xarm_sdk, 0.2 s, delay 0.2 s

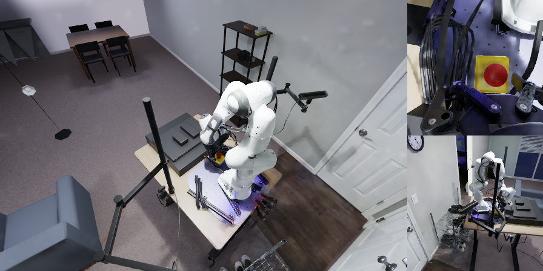R 72 268 74, 8 -36 -93, -98 -19 -1, 87. Camera -542 -226 1141, 47 49 -73, 73 -68 0
arm.set_servo_cartesian([71.9, 268.1, 74.0, -179.6, -21.8, -79.3])
arm.set_gripper_position(845)

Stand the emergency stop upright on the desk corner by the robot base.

arm.set_servo_cartesian([69.9, 261.0, 60.8, -179.5, -22.0, -81.5])
arm.set_gripper_position(850)
